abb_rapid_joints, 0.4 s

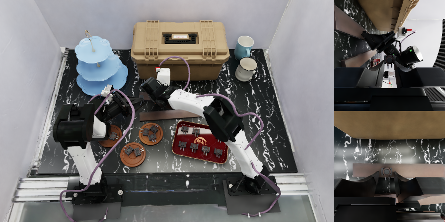R joints 48 134 102 -23 36 39, 437 41 32, 75 -6 -65, -7 -100 1, 47. L joints -1 111 29 79 52 -90, 354 139 123, 59 -80 -2, 4 1 100, 30. Camera -164 50 946, 49 -3 -87, -5 -100 0
T_ROB_R: MoveAbsJ [48.0,133.7,101.8,-22.6,35.8,38.8], vmax, fine, tool0;
T_ROB_R: g_MoveTo 46.7;
T_ROB_L: MoveAbsJ [-0.9,111.1,29.0,78.9,52.4,-89.9], vmax, fine, tool0;
T_ROB_L: g_MoveTo 29.8;

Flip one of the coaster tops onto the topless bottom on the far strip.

T_ROB_R: MoveAbsJ [47.7,128.6,105.6,-28.4,35.2,38.2], vmax, fine, tool0;
T_ROB_R: g_MoveTo 47.0;
T_ROB_L: MoveAbsJ [-0.9,111.1,29.0,78.9,52.4,-89.8], vmax, fine, tool0;
T_ROB_L: g_MoveTo 18.8;
